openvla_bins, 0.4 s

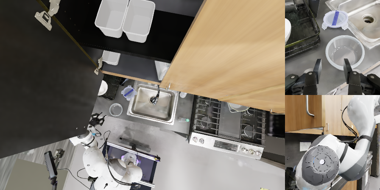R -390 195 1157, 47 -50 73, 75 66 -3, 42. Camera 1379, 0 -18 -98

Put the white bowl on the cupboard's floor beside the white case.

134 97 148 130 117 115 121
